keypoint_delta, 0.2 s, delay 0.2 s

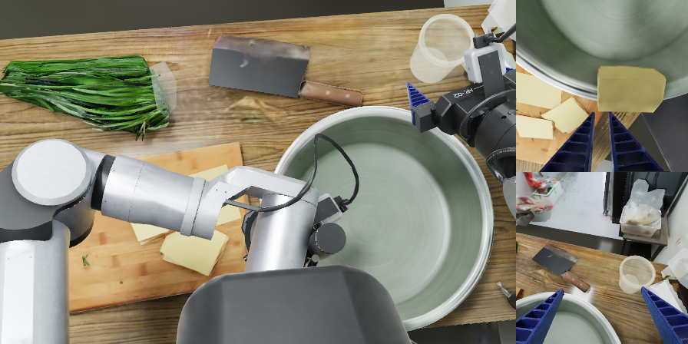R 276 890 332, -30 60 74, 93 2 37, 103. L 17 1007 74, 0 100 0, 52 0 -85, 20. Camera 1148, 0 98 20, 100 0 0

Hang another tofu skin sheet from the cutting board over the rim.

R567500501500500500499501501 L446482516534498498522499526
